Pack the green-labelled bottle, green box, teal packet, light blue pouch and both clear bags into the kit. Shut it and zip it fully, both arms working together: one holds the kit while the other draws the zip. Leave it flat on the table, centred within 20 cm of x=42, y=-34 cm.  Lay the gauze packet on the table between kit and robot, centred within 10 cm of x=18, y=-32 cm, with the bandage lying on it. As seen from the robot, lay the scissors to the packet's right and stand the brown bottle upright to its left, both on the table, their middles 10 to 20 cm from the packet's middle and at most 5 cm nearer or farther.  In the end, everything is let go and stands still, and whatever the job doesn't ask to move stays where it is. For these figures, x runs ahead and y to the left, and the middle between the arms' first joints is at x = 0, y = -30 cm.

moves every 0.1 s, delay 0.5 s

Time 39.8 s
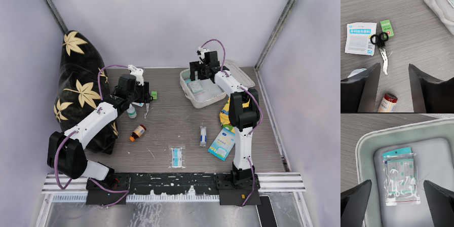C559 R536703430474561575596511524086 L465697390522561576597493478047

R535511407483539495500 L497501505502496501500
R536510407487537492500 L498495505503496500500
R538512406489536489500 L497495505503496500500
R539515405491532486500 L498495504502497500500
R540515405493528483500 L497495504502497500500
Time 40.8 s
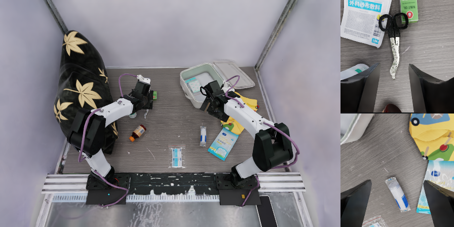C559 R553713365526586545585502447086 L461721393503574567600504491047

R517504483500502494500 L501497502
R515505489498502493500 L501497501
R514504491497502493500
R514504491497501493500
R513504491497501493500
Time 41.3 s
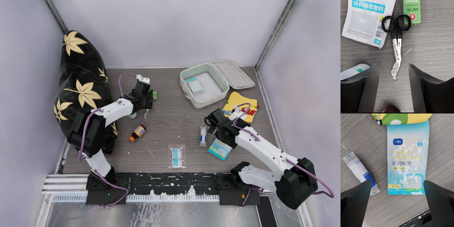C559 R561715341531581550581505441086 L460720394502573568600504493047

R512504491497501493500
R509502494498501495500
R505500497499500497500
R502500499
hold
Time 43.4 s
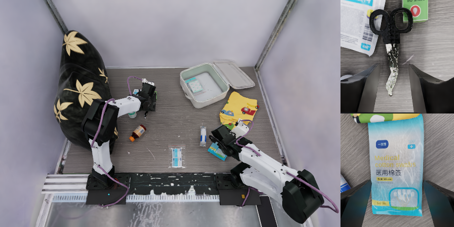C559 R566732338533576555580509440086 L462735396497581559599509493047

R491496513499500501500 L501505498
R492498511498500501500 L501502498
R494498508 L500502498
R495498506 L500502498
R495499505 L499502498
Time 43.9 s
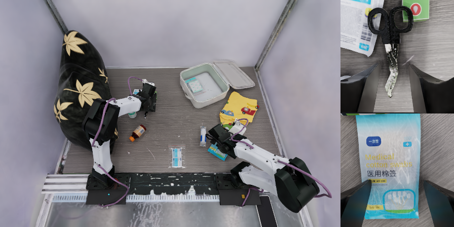C559 R566735338537579549580500440086 L462737396497582558599509493047

R495498505 L499502498
R494497505501499503500 L499502499
R494497505501499503500 L500502498
R494497505501499503500 L499502498
R494497505 L499502499
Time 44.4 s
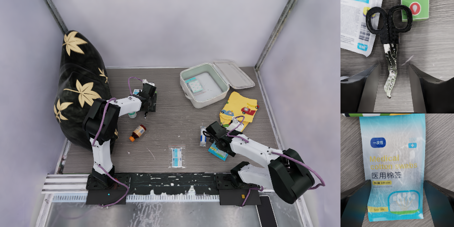C559 R566736339539579547580496440086 L462737396497582558599508493047

R495497504 L499502499
R497498503 L500502498
R499499501 L500502498
L499502499
L499502499
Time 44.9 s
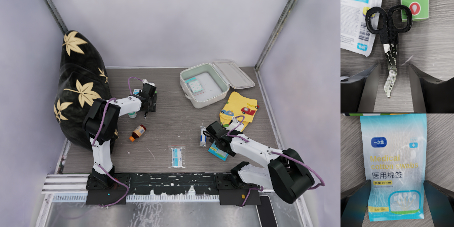C559 R565736339538580547580497441086 L462737396497582558599508493047

L499501499
L500502499
L499502499
L500502499
L500502499
L500502499
L499501499
L499501499
L500502499
L500502499
L500501499
hold
L500499499
L500497499
L500498499
L499499499
R500500500500500499460 L499499499499500501460
R500500500500500500460 L500499499499500501460
R500501500500500499460 L498498499500500501466
R501501500500500499460 L497497499500499502486
R501500500500500499460 L497497499500499502486
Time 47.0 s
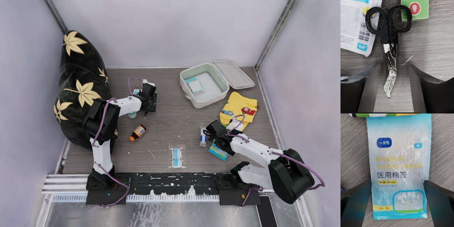C559 R564735340536580548581499441086 L462737396497582558599508493047

R501501500500500500474 L497497499500499502486
R501501500500500500495 L497498499
L496498499
L497498500
L497498500
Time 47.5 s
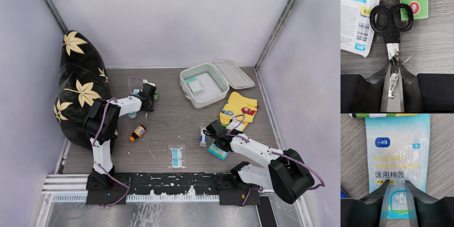C559 R564735340537580548581498441004 L463738396498582557599507493015

L498498500
L499498501
L500498501
L500498501
L501498501
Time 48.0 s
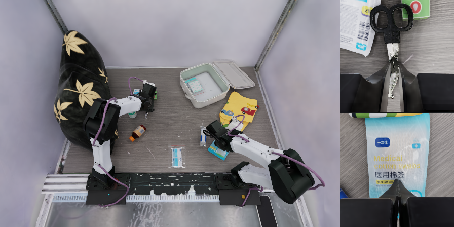C559 R564735340537580548581498441000 L462738396497582557599508493015

L501498501
R500501498 L501498501
R500501498 L501498501
R501501498 L501498501
R501501499 L501498501
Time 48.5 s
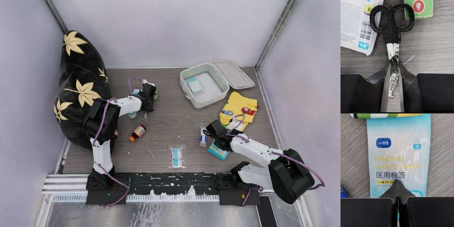C559 R564735341536580548581499441000 L461738396496582557599509494014

R501501499 L501498501
L501498501
L501498501
R501501498 L501498501
L501498501
L501498501
L501498501
L501498501
L501498501
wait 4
L501498501
hold
R500501499499500500540
R500500500499500500540
R500501499499500500540
R500501499499500500540
R500501500499500500540
R500501499499500500534
R499501500499500500513
R499500500500500500506
R498499501
R498498502
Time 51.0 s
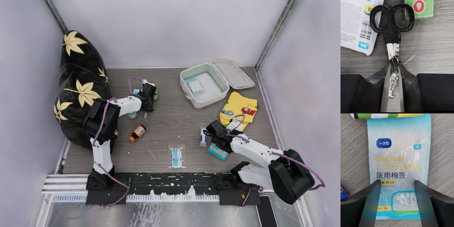C559 R564735341536580549581499441077 L461738396496582557599509494014

R499498502
R499500502
R499502502
R499504502
R499505502
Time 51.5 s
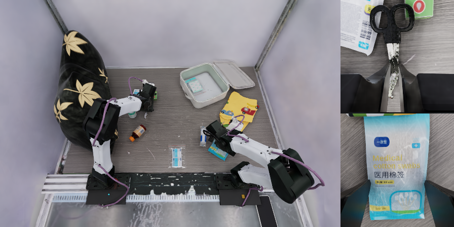C559 R565736340537580547581497441089 L461738396496582557599509494014

R498506503
R498505504
R497504504
R498503503
R499503502
R500503501
R500503500
R500503500
R500502499
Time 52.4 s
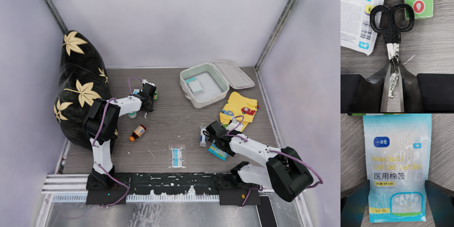C559 R565737340537580547580498441089 L461737396496582557599509494014

R500502499
R500500499
R501497499
R500498499
R500499499
R500499499500500500460
R500499499500500500460
R500499499500500500460
R500499499500500500460
R500499499500500500460
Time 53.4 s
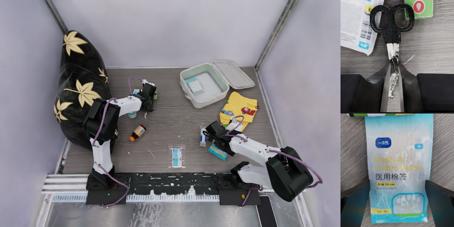C559 R564737341537580548580498441089 L461737396496582557599509494014

R500499499500500500460
hold
hold
hold
hold
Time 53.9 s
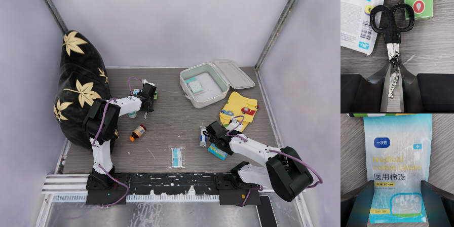C559 R564737341537580548580498440074 L461737396496582557599509494014

hold
hold
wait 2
R495478493 L500477501505501497490
R491458485 L501454500511501494490
R490430485 L511431490516504492490
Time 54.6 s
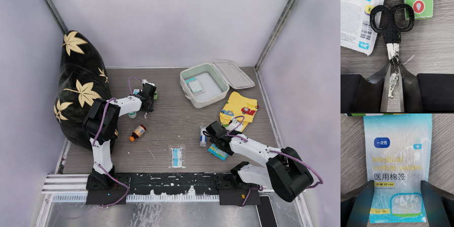C559 R565737340537580547580498440074 L461737396496582557599509494014

R495413489 L519423476517508491490
R502420508498503497490 L536443456512514493490
R505432524496501494490 L548468441507519496490
R501458550495491494490 L555494432501523500490
R492476568495479495490 L556507429499524502490
R482487581497466499490 L554508431499524502490
R472484591500456504490 L552505431499524501490
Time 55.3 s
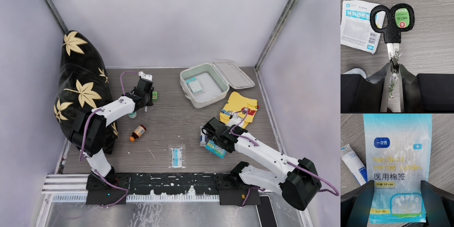C559 R557712339530580552582507443074 L468709393510567574599498488014

R465475599505450508490 L552501432500524501490
R462473603507447510490 L552500433500524501490
R462475602507446510490 L553501433500524502490
R463476599507446510490 L554499435500523502490
R464475597508448510490 L557494437501522501490
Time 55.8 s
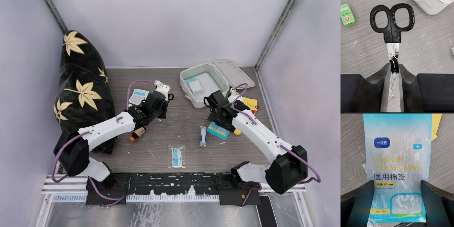C559 R557704360526584548590498456074 L494700366539561569589495455014

R465475593508449510490 L560493438501521500490
R468479587510458508490 L559511440500520505490
R471484580512466507490 L556528442499518509490
R479518555505477504490 L539563461498512517490
R487548537499485502490 L521591478497507524490
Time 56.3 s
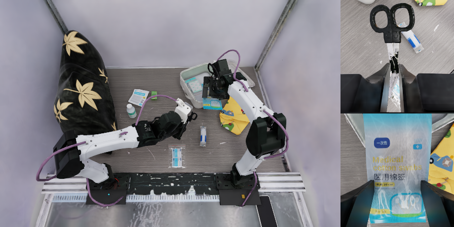C559 R546697396487584553599510509074 L517693338563556554568492428014

R493574515495491501490 L504609495497502528490
R496583509496494501490 L497611503497500529490
R496570510501496502490 L495592503498500524490
R494548519508496503490 L495573503498500519490
R492523527512497504490 L495549504499500513490
